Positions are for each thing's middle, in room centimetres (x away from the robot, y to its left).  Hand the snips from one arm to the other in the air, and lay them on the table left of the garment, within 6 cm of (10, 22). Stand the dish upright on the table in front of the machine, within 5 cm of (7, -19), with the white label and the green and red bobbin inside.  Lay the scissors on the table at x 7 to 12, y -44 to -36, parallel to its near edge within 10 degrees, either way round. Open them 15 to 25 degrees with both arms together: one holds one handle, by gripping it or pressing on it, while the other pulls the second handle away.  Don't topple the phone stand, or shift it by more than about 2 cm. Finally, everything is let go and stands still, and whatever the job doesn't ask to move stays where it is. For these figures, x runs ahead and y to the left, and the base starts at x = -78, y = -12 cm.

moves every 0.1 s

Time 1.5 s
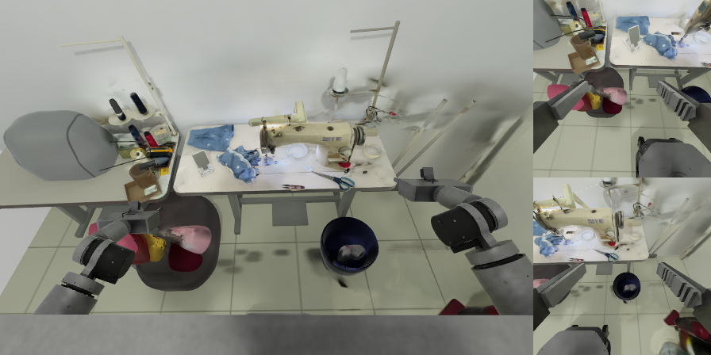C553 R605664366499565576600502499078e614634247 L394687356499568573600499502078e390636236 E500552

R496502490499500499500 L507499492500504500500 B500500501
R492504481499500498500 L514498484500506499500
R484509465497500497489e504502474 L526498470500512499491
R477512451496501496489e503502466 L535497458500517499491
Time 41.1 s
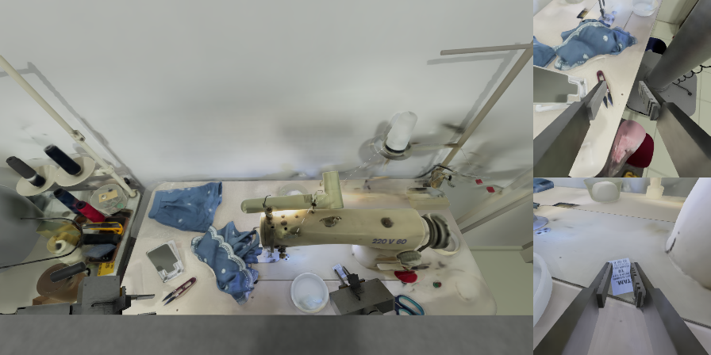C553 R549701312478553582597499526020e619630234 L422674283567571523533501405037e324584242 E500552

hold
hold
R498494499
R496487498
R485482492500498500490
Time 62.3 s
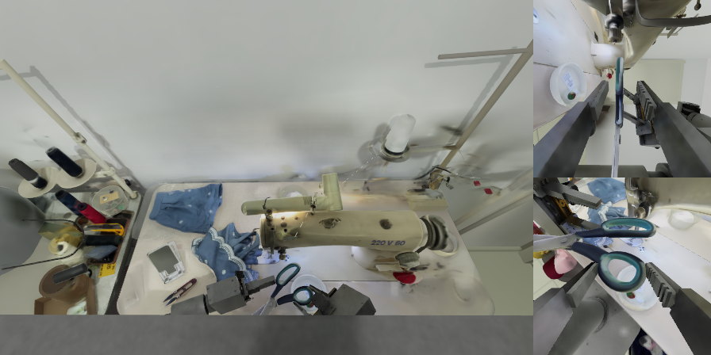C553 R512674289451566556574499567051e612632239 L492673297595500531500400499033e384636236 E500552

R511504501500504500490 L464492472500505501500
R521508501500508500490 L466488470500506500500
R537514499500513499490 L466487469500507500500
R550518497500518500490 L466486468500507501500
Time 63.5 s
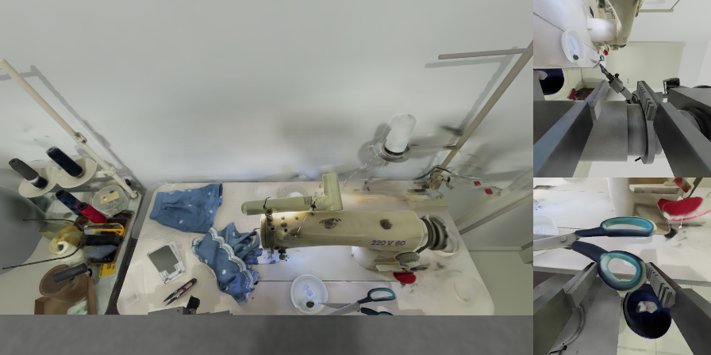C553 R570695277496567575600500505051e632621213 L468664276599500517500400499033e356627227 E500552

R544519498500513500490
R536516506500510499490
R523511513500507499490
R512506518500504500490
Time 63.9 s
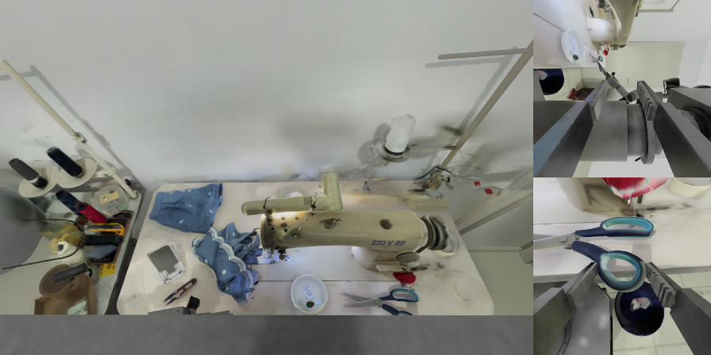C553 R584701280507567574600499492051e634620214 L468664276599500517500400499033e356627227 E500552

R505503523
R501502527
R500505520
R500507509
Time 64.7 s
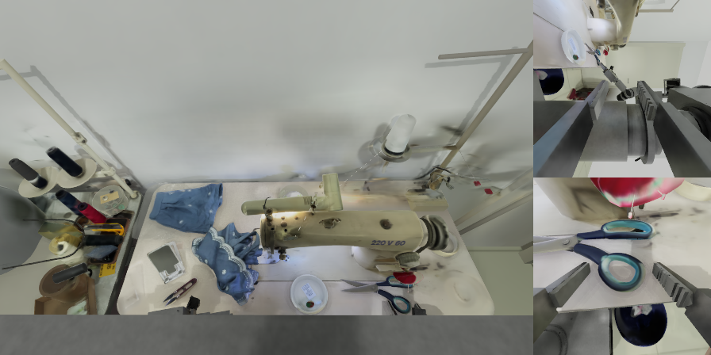C553 R585704289507567574600499491068e633622218 L468664276599500517500400499033e356627227 E500552

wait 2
R499494492
R498489483
R497481473
R497473465
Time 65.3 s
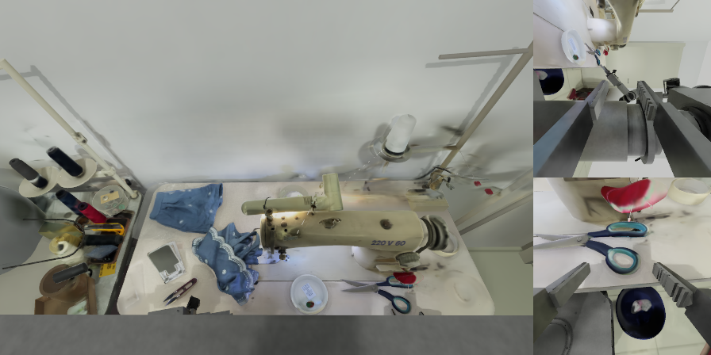C553 R584698281507566574600500490068e634620214 L468664276599500517500400499033e356627227 E500552

R498477470
R498483478
R499491489
R500498497
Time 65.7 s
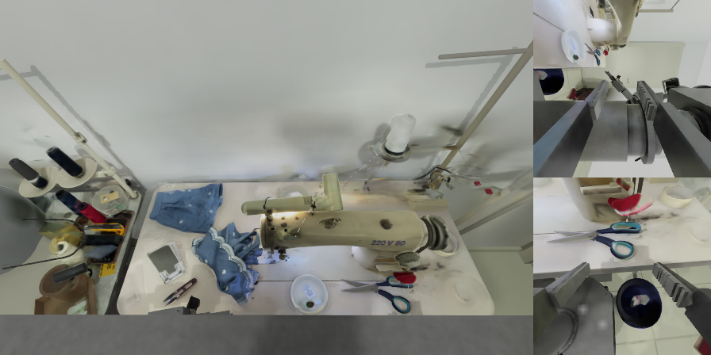C553 R583692273507567574600500490068e635617208 L468664276599500517500400499033e356627227 E500552

hold
hold
hold
hold
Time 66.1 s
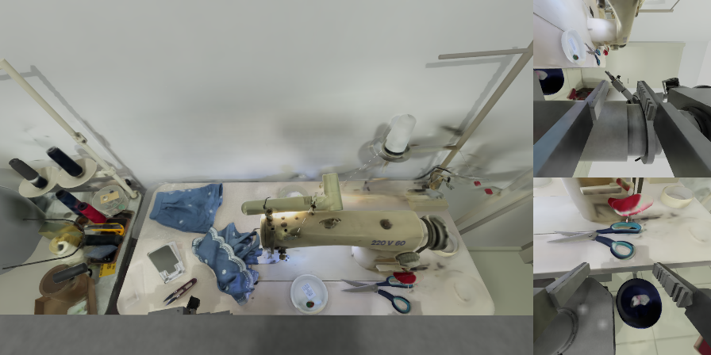C553 R583692273507567574600500491068e636617208 L468664276599500517500400499033e356627227 E500552

hold
hold
hold
hold
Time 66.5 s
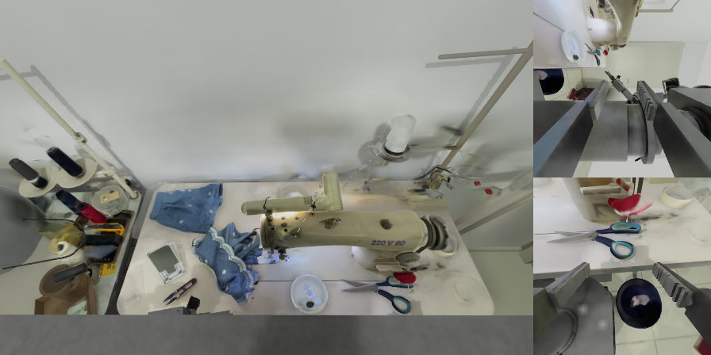C553 R583692273507567574600500491068e636617208 L468664276599500517500400499033e356627227 E500552

hold
hold
hold
hold
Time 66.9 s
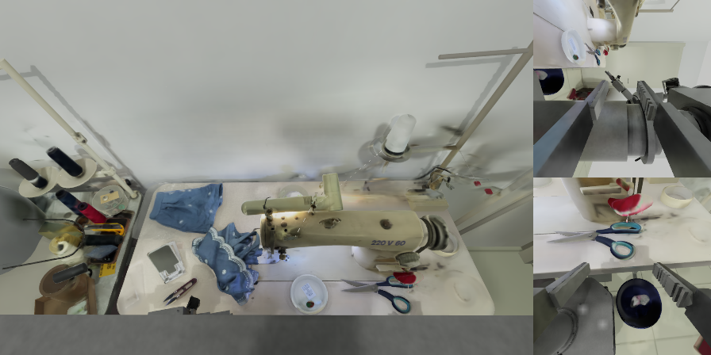C553 R583692273507567574600500491068e636617208 L468664276599500517500400499033e356627227 E500552

done
